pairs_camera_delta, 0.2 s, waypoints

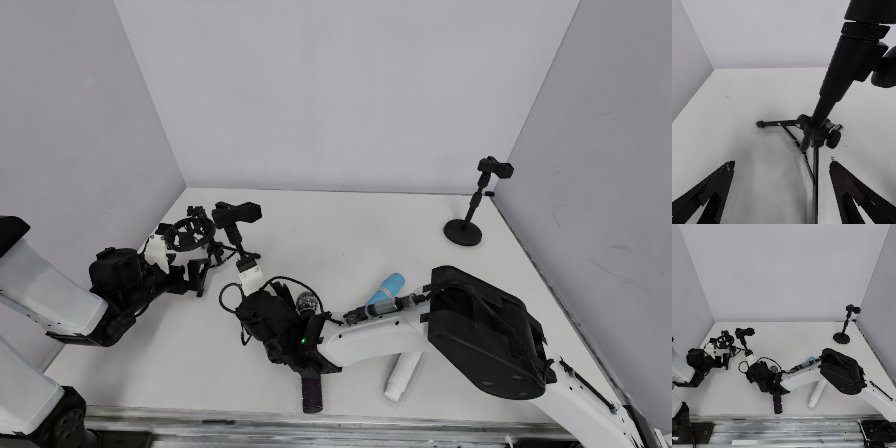R -169 135 616, -45 -35 82, -86 40 -31, 17. L -355 87 687, 19 -32 93, 98 11 -16, 96. Camera 592, 1 -76 -65

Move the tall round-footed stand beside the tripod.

R: position x=+6 y=-39 z=-24 rotation rx=+1.5 ry=-2.6 rz=+3.6 grip=-17 | L: position x=+0 y=+0 z=+0
